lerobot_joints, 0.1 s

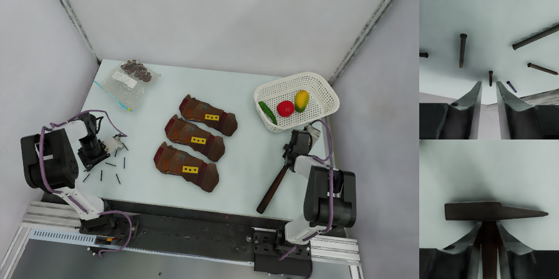R joints -4 97 41 5 17 20, 358 -367 18, 58 -33 -75, -50 -87 1, 20. L joints 21 103 55 -46 -11 68, 218 460 17, -13 15 -98, -74 -67 -1, 19. Camera -91 -43 955, 46 3 -89, 10 -99 2
{"right_j1.pos": -3.9, "right_j2.pos": 97.0, "right_j3.pos": 40.7, "right_j4.pos": 4.5, "right_j5.pos": 17.4, "right_j6.pos": 19.9, "right_grip.pos": 23, "left_j1.pos": 20.5, "left_j2.pos": 103.0, "left_j3.pos": 54.8, "left_j4.pos": -45.9, "left_j5.pos": -11.1, "left_j6.pos": 68.1, "left_grip.pos": 22}

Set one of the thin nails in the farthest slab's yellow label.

{"right_j1.pos": -3.9, "right_j2.pos": 97.0, "right_j3.pos": 40.7, "right_j4.pos": 4.5, "right_j5.pos": 17.4, "right_j6.pos": 19.9, "right_grip.pos": 0, "left_j1.pos": 19.9, "left_j2.pos": 104.5, "left_j3.pos": 55.3, "left_j4.pos": -45.7, "left_j5.pos": -11.4, "left_j6.pos": 67.4, "left_grip.pos": 21}
